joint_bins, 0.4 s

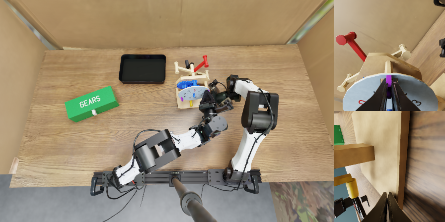R joints -6 130 83 -56 -54 -15, 377 -154 24, -3 81 -58, 3 -58 -81, 0. L joints -65 125 73 51 -67 60, 358 -144 191, 100 4 -1, 1 -48 -88, 7. Camera 33 34 893, 33 1 -94, -1 -100 -1

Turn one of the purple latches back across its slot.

128 128 128 128 128 128 1 128 130 133 124 125 124 84
